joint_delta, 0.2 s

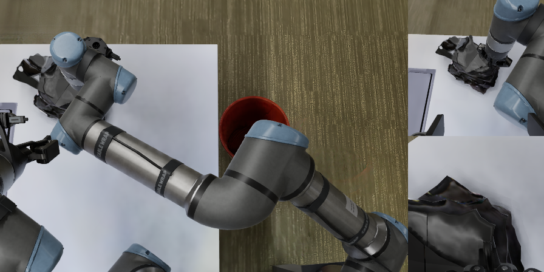R joints -35 -145 -44 -75 90 87, 604 323 93, 6 8 -99, -53 -84 -10, 9. L joints -44 -53 -109 -85 69 42, 378 366 435, 51 1 -86, -2 -100 -2, 88. Camera 150 40 1248, 25 -2 -97, -8 -100 0

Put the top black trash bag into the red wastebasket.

R495589409589506495492
